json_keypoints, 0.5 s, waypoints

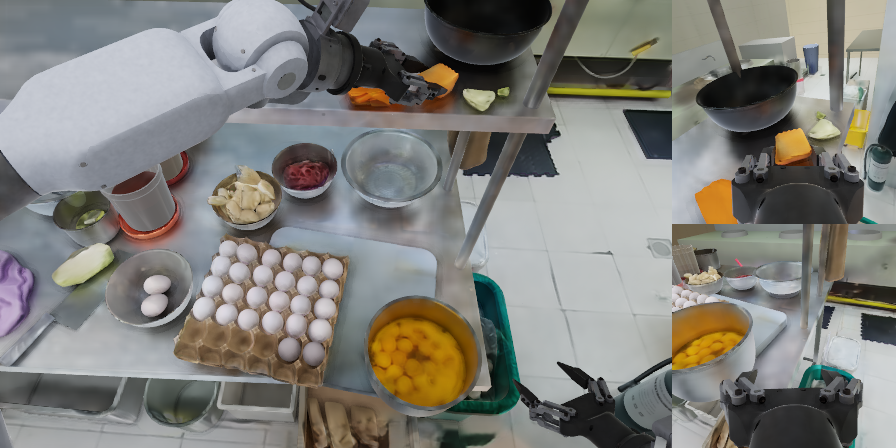R 298 -445 146, 76 34 -56, 38 -92 -3, 89. L 611 -232 489, 50 -73 -46, -86 -50 -13, 48. Camera 58 -122 882, 58 4 -81, 6 -100 0
{"right": {"points": [207.1, -484.8, 213.3, 276.9, -394.4, 147.6, 318.6, -494.6, 143.9]}, "left": {"points": [551.8, -143.5, 544.3, 582.4, -248.4, 484.2, 640.5, -214.8, 493.3]}}

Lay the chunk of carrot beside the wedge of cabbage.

{"right": {"points": [207.2, -484.7, 213.3, 276.8, -393.9, 147.5, 318.8, -494.9, 143.8]}, "left": {"points": [551.4, -143.6, 545.7, 601.1, -237.8, 489.0, 621.7, -225.9, 492.4]}}
